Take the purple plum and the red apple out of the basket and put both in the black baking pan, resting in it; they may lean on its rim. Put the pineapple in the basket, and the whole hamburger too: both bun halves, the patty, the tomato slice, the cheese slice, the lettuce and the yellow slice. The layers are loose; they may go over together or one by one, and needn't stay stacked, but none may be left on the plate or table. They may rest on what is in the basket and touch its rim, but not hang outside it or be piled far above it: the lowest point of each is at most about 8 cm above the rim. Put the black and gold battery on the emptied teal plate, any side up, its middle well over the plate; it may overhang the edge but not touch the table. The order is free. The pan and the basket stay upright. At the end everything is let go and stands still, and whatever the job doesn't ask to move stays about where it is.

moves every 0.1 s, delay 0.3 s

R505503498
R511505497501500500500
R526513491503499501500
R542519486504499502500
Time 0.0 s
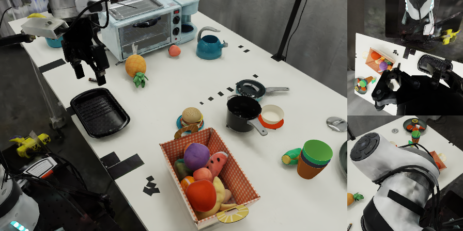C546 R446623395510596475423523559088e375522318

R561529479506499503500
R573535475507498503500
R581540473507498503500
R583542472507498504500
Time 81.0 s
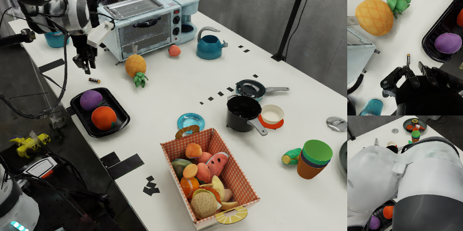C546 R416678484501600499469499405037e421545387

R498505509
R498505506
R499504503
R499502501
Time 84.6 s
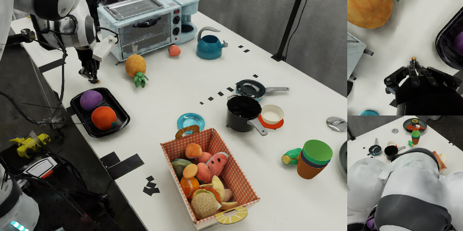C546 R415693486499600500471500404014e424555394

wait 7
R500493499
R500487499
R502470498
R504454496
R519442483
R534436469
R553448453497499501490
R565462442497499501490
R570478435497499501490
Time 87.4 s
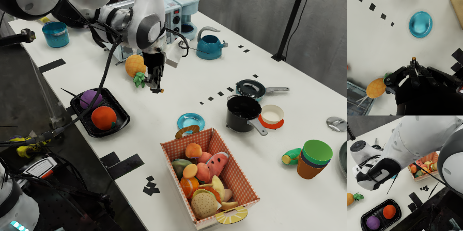C546 R489671442502600498470499405014e438537361

R550539472502499504490
R531548487502498504490
R518551497502498503490
R509544504502497502490
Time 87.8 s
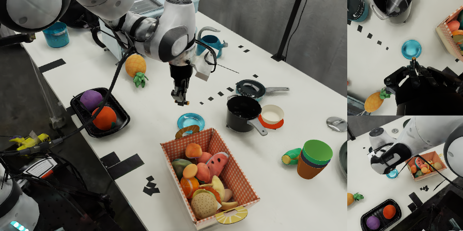C546 R509673427502600498469499405014e444539356

R505535506501497501490
R504526507
R504521506
R505514506
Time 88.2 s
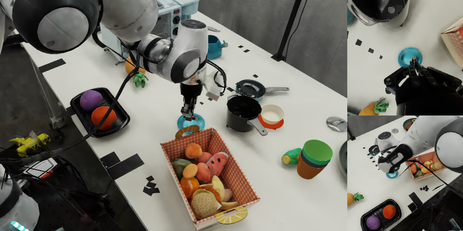C546 R512687425500600499470499405014e451546357

R505509504
R505505504
R504504503
R504503503
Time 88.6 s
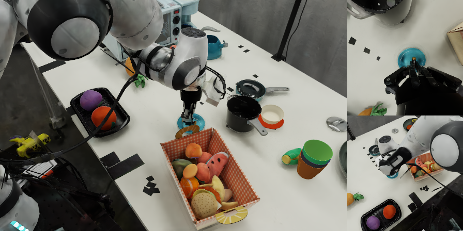C546 R512691425499600499471499404014e453549358

R503504503
R503504503
R502503502
R501502501
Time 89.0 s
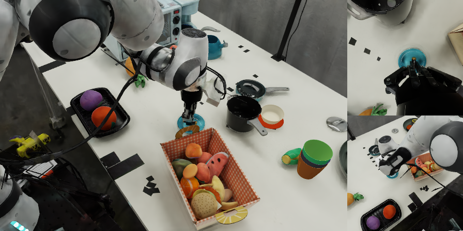C546 R513691426500600499471499404014e454550359

hold
hold
hold
R500499500500500500521
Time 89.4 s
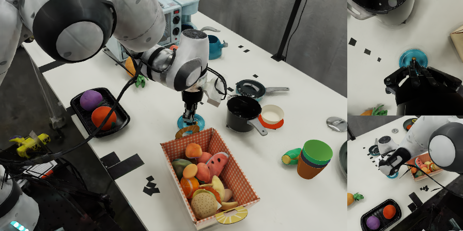C546 R513692426500600500471500404014e454551359

R499499500500500500521
R499499500500500500521
R499499499500500500513
hold
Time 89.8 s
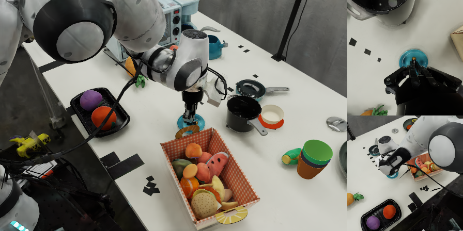C546 R513692426500600500471500404018e454551359

hold
hold
hold
hold
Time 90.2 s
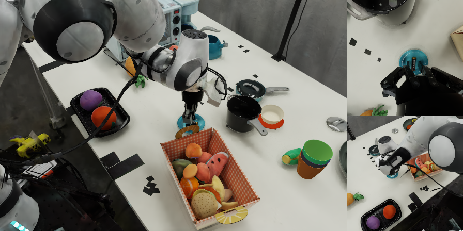C546 R513692426500600500471500404035e454550359

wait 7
R499494499
R499488499
R498473501500501501500
R496460502500502501500
R481453517500509502508
R467452530500516503508
R452461546499522503514
R442472556498526503508
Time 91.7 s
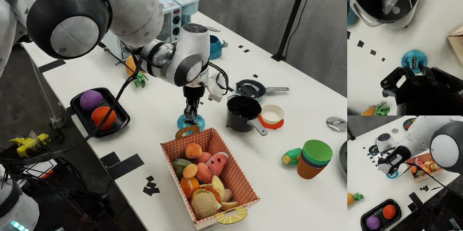C546 R515684428502600501469501405037e451547359

R437481563498528503514
R437487564498529503508
R442488564498530503514
R447488564498530503507
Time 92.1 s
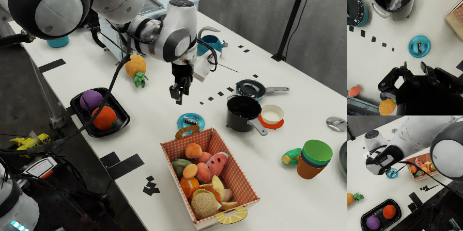C546 R501674445502600502449502414053e444542363

R450488565498531503514
R451489567498531503507
R452492569498530503515
R453495570498529503511
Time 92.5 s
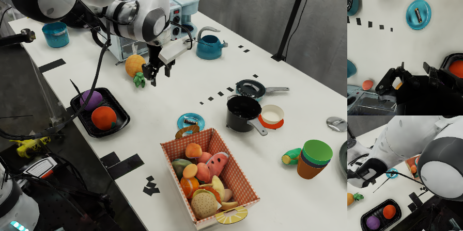C546 R482670464502600502427502432067e437542372

R459498563498526503512
R465501556498524503506
R476503541498518503506
R485504530498514503500
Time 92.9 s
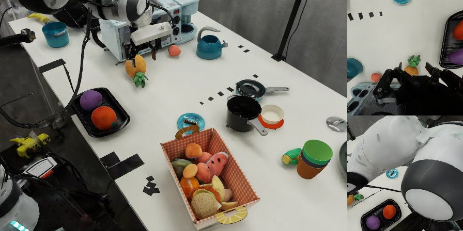C546 R468666481502600502412503452081e432545380

R494505517498509503500
R499505510497506503500
R500505505497504503500
R499505504497503503500
